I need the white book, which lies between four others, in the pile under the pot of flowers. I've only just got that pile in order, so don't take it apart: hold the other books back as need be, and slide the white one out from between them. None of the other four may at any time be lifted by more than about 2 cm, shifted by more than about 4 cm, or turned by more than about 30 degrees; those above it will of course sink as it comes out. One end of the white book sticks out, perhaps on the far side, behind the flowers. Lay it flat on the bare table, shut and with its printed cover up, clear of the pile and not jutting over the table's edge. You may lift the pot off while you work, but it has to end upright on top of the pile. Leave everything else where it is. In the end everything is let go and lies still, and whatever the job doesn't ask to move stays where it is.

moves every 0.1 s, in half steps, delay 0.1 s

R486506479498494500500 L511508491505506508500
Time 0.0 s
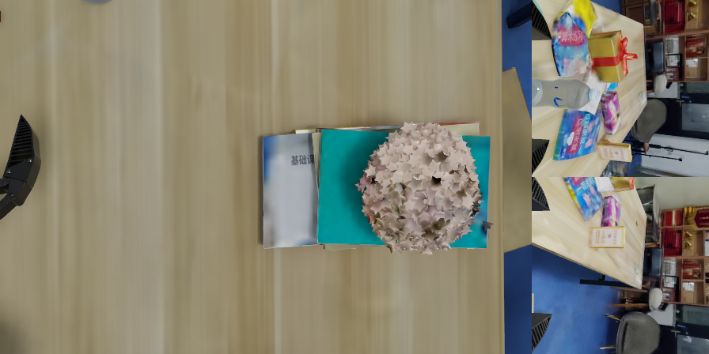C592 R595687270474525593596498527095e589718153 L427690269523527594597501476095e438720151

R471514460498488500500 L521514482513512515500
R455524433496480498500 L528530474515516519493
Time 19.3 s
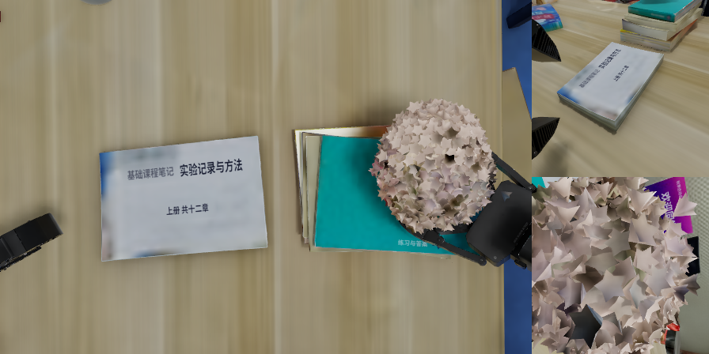C592 R531718249421534551554500584069e603712138 L433726230560572536438570464059e387676135

R494530473e481498455
R493524487
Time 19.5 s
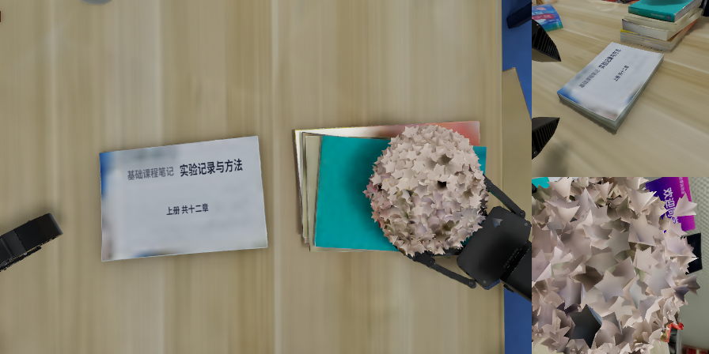C592 R530722244423534553557500582069e601712131 L433726230560572536438570464059e387676135

R500514500500500500526
R500506500500500500526
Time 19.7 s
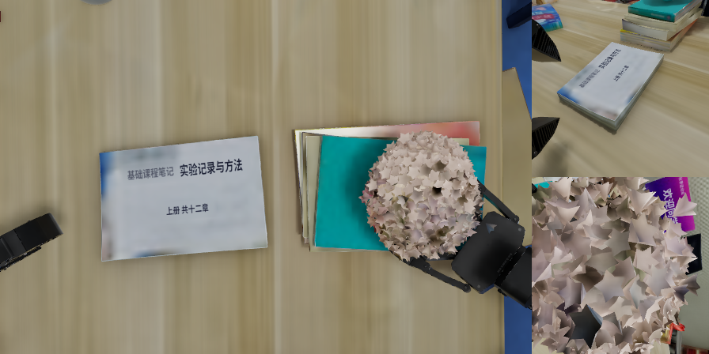C592 R530724244423534553557500582070e600712129 L433726230560572536438570464059e387676135

R500504500498500500523
R500502498498500500512
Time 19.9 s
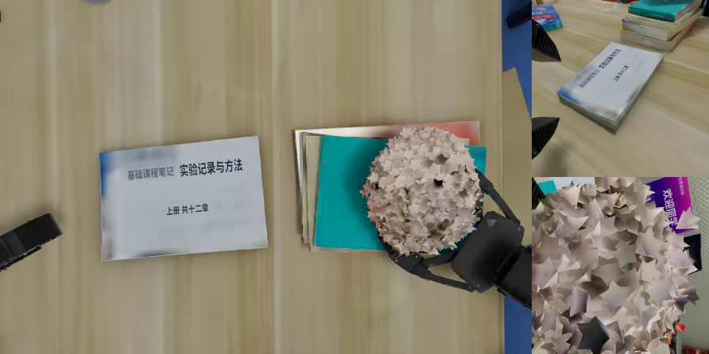C592 R530724244423534553557500582087e600712129 L433726230560572536438570464059e387676135

hold
hold
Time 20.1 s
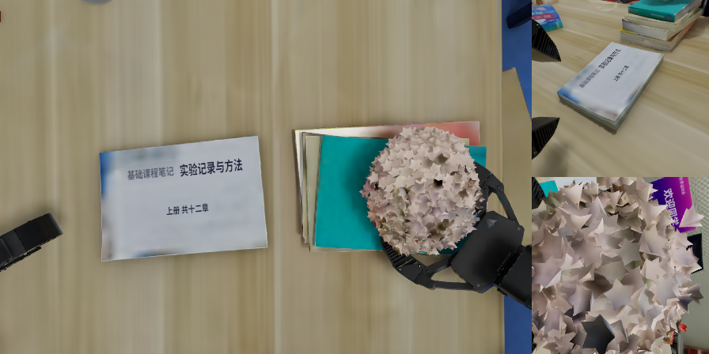C592 R530725243423534553557500582095e600712129 L433726230560572536438570464059e387676135

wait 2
R515494489
R532492478
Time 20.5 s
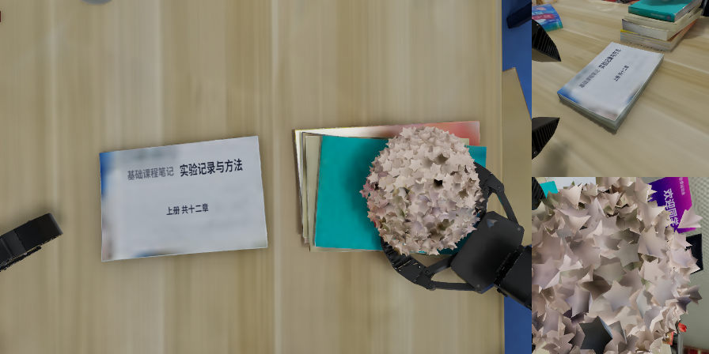C592 R530724243422534553556501583095e601711129 L433726230560572536438570464059e387676135

R555488466
R567486457
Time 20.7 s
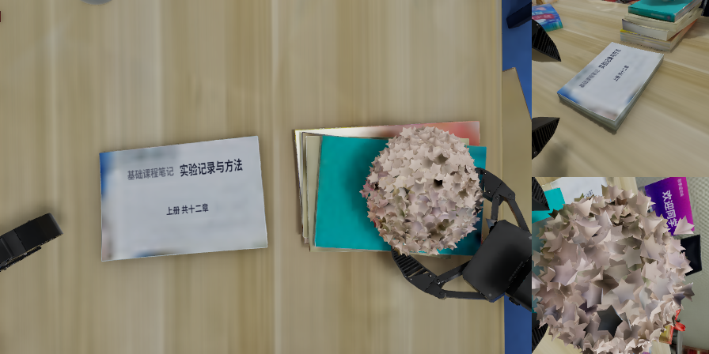C592 R534723240422534553556501583095e602710125 L433726230560572536438570464059e387676135

R573476455
R573466455
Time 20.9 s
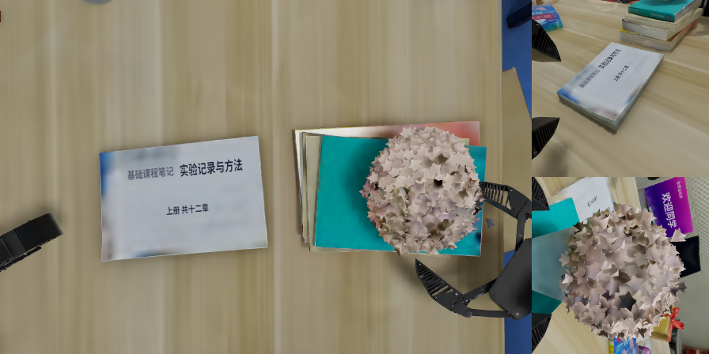C592 R541721235422534552556501583095e604706119 L433726230560572536438570464059e387676135

R565456461
R559452466
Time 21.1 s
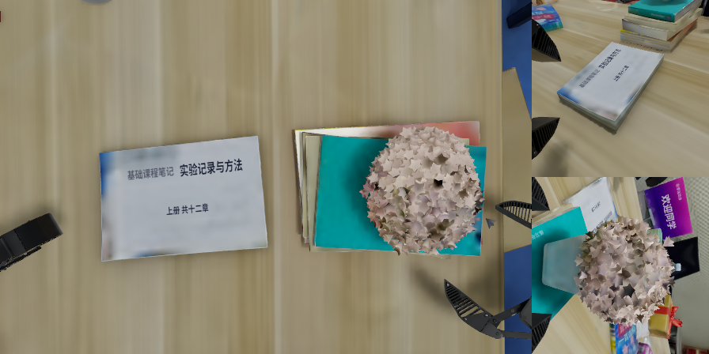C592 R547717231422534552556501583095e605703114 L433726230560572536438570464059e387676135

R542460475
R531472484
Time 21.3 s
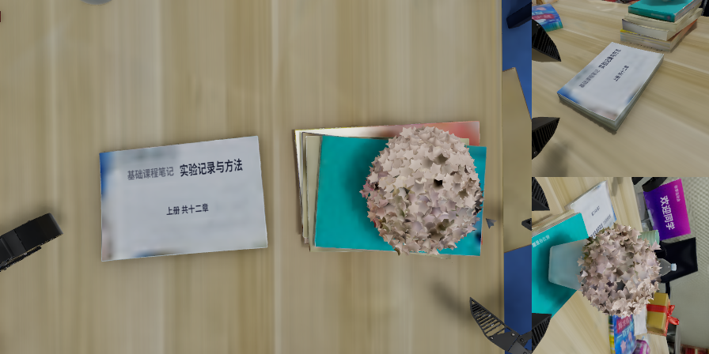C592 R553712227422534552556501583095e605700110 L433726230560572536438570464059e387676135

R517486493
R506496498
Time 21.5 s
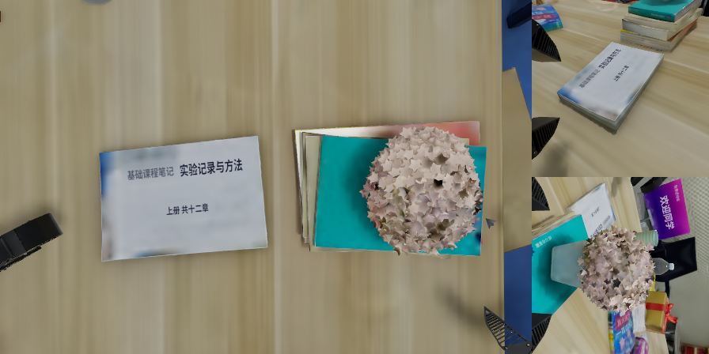C592 R555709226422534553556500583095e605699109 L433726230560572536438570464059e387676135

R500500500
hold
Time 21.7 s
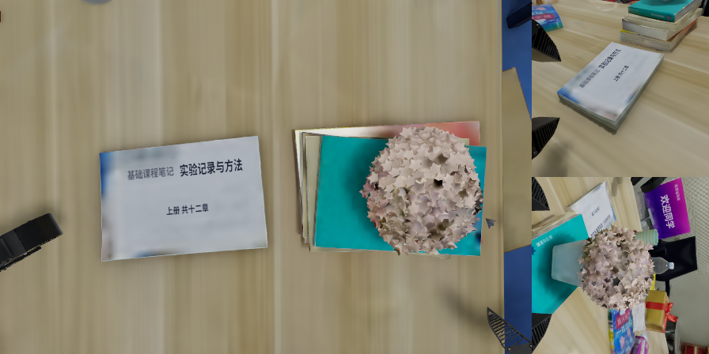C592 R555709226422534553556500583095e605699108 L433726230560572536438570464059e387676135

hold
hold
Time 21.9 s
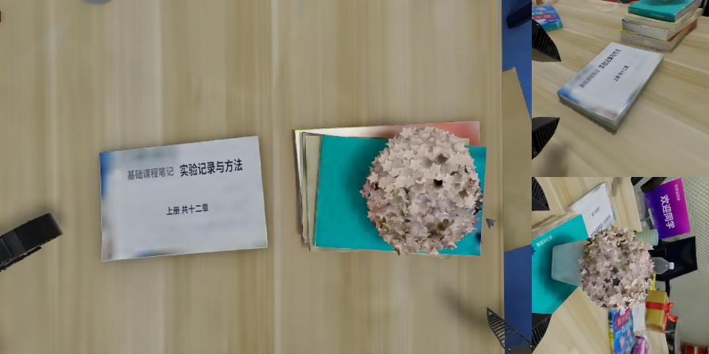C592 R555709226422534553556500583095e605699108 L433726230560572536438570464059e387676135

hold
hold
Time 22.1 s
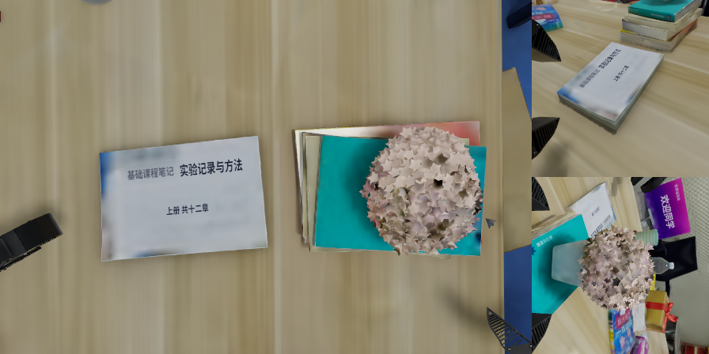C592 R555709226422534553556500583095e605699108 L433726230560572536438570464059e387676135

hold
hold
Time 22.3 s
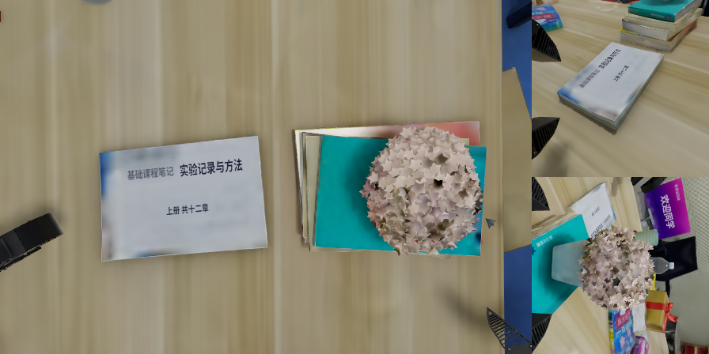C592 R555709226422535553556500583095e605699108 L433726230560572536438570464059e387676135

hold
hold
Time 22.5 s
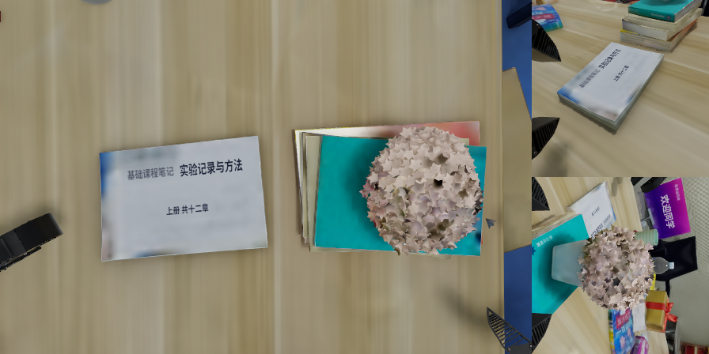C592 R555709226422535553556500583095e605699108 L433726230560572536438570464059e387676135

hold
hold
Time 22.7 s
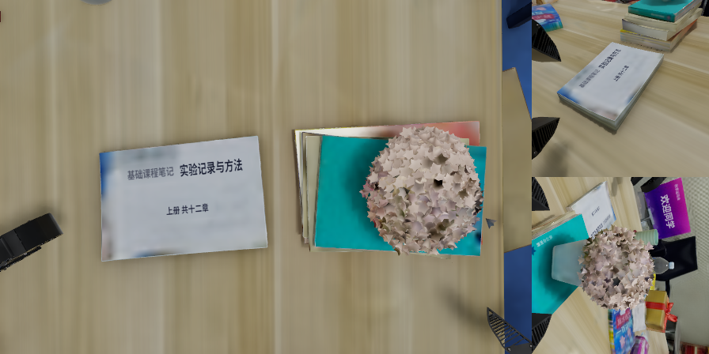C592 R555709226422535553556500583095e605699108 L433726230560572536438570464059e387676135

done
